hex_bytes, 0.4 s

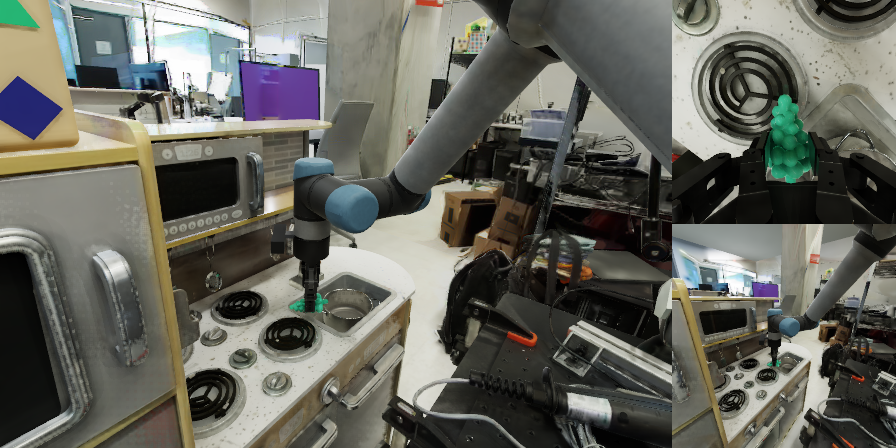R -37 417 632, 0 100 0, -8 -1 100, 33. Camera 488, 2 35 93, 100 -5 0

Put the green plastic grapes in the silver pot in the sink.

53CA6C851800800800FFD
